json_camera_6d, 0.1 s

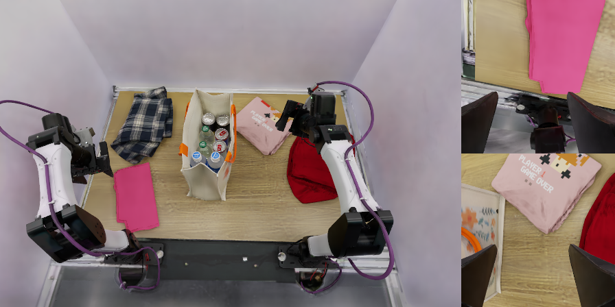R 206 -97 873, -20 -35 92, 94 21 28, 84. L -445 74 838, -4 28 96, 96 -26 11, 84. Camera 957, 0 -47 -88
{"right": {"position": [0.206, -0.097, 0.873], "rotation": [0.285, -0.915, -0.285, 0.939, 0.206, 0.277], "gripper": 0.084}, "left": {"position": [-0.445, 0.074, 0.838], "rotation": [-0.280, -0.924, 0.261, 0.959, -0.259, 0.113], "gripper": 0.084}}

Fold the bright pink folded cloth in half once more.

{"right": {"position": [0.205, -0.097, 0.873], "rotation": [0.285, -0.915, -0.286, 0.939, 0.205, 0.278], "gripper": 0.084}, "left": {"position": [-0.445, 0.073, 0.840], "rotation": [-0.278, -0.925, 0.257, 0.960, -0.258, 0.110], "gripper": 0.084}}
